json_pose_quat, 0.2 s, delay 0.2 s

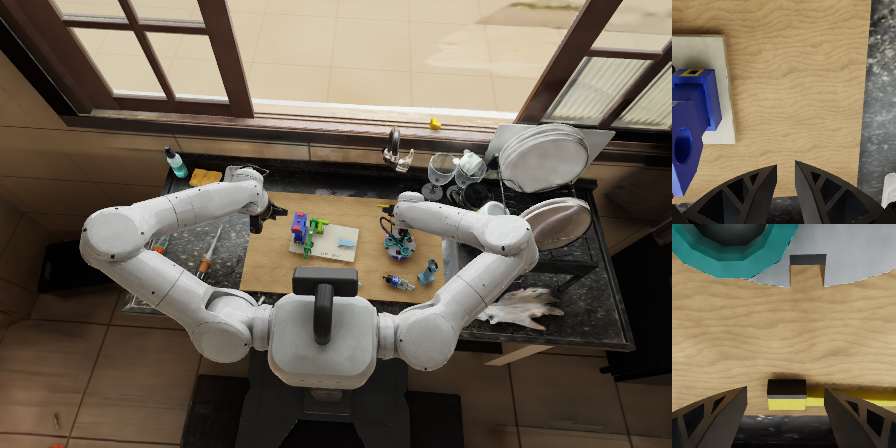R 508 -238 46, 49 -8 -87, 10 99 -3, 44. L 395 207 160, 28 -5 -96, 11 99 -2, 20. Camera -178 -25 1209, 47 2 -88, 6 -100 1
{"right": {"position": [0.508, -0.238, 0.046], "rotation": [0.256, 0.043, 0.965, -0.028], "gripper": 0.044}, "left": {"position": [0.395, 0.207, 0.160], "rotation": [0.142, 0.053, 0.988, -0.015], "gripper": 0.020}}

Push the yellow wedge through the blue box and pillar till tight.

{"right": {"position": [0.513, -0.239, 0.035], "rotation": [0.256, 0.042, 0.965, -0.027], "gripper": 0.042}, "left": {"rotation": [0.142, 0.053, 0.988, -0.016]}}
